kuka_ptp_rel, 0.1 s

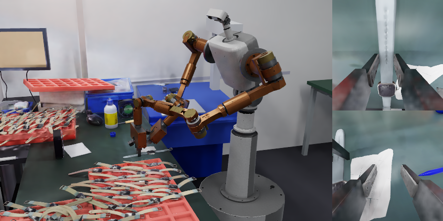R joints 156 -108 -121 -70 -27 94 67, 478 -13 19, 65 -21 -73, -31 -95 -1, 35. L joints 2 90 -23 -56 -59 87 -66, 538 67 12, 1 0 -100, 0 -100 0, 20. Camera 968 1679 860, -32 -88 -34, -94 34 0

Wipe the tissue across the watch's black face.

R: PTP_REL {A1 0.20, A2 -0.19, A3 -0.10, A4 0.48, A5 -0.34, A6 0.01, A7 0.39}
R: GRIP(30.4)
L: GRIP(17.7)
